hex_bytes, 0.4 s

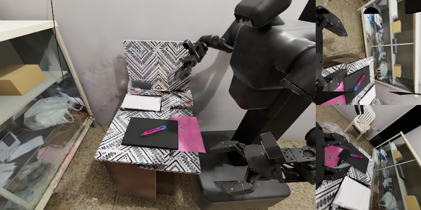R 137 403 791, -56 53 -64, -51 39 77, 58. L 171 446 224, -81 55 17, 21 1 98, 108. Camera 734, 0 62 78, 100 0 0

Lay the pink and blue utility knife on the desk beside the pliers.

81C6F3ABB87178681F77D800800800800800800000
